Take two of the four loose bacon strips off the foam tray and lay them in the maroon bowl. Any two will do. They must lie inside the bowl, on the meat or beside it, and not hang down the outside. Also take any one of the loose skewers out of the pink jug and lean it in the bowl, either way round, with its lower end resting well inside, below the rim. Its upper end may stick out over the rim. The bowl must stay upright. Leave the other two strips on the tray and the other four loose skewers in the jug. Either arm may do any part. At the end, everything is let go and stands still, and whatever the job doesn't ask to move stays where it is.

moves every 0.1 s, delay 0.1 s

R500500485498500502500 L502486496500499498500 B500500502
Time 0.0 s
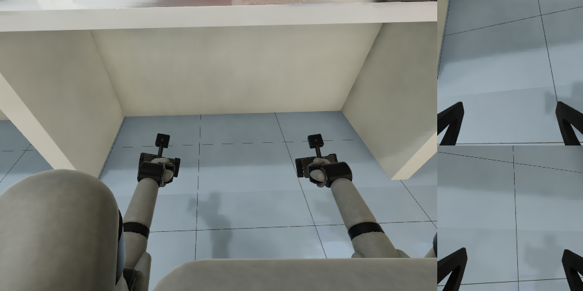C547 R589661379515568572598479500089e578606262 L447660380485567573597523498089e458606263

R498500469496500503500 L503472493500498496500
R499503460495500504500 L504465492501498495500
R498508469495499503500 L498481491500498497500
R498506470495499503500 L498483489499497497500
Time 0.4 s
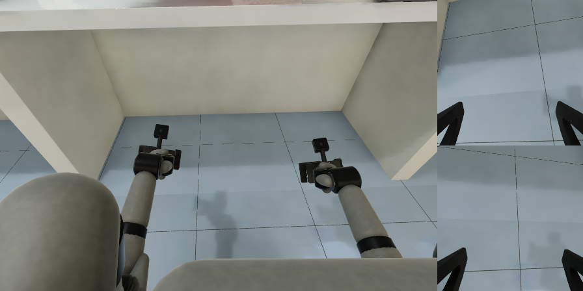C546 R588658374513571569598482500089e579607259 L449646383488566574598518500089e457605265

R496502466496499504500e498507472 L501478487498497495500e509506492
R497499463496500504500e498506468 L501467490500497495500e510505494
R496506470495500503500 L502478495501498496500
R496506470495499503500 L502481493500498496500
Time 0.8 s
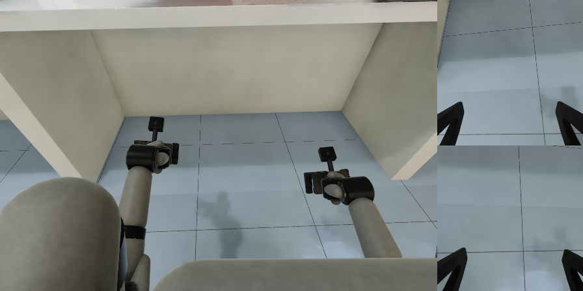C546 R588658362510575565599486501089e579609249 L450635379489567573599513502089e459606262

R497501467496499503500 L502478488498497495500
R497499463496499504500 L504467491500498494500
R495506470495499503500 L503477495501498496500
R496505470495500503500 L501478495500498497500
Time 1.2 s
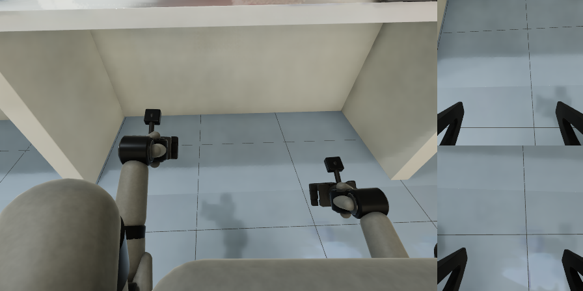C546 R589659348508580560599489501089e580609239 L452625374492568573600507504089e461607263

R495501466495500504500 L503472494499498496500
R497498464495500503500 L501461496500498497500
R494505471495499503500 L500471500
R495503471496499503500 L500473500500498499500
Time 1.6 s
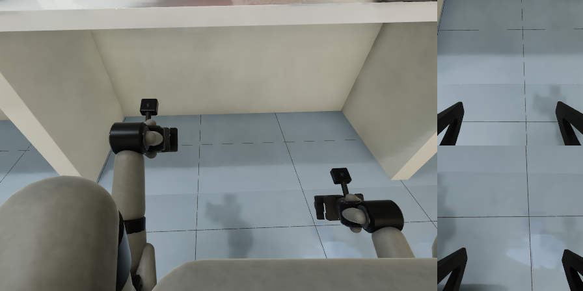C546 R589658338506583556600492501089e580609231 L454615372494570571600503505089e462606265

R496500466495499503500 L501470497498498498500
R496501461494500503500 L502460499
R493505471495500504500 L500468502
R494500472496500503500 L497474500499499500500
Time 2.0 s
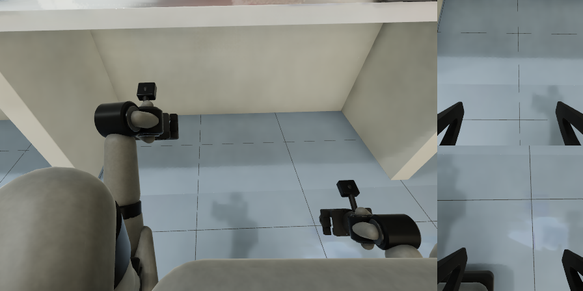C546 R589659324504587550600495500089e580605222 L457601371496570572600500505089e461602271

R495494467495500503500e504466476 L499472500500501500500
R497494475496499502500e506463483 L498475499497498500500
R498491476497499501500 L499473500499499500500
R498494483 L499479499496498500500
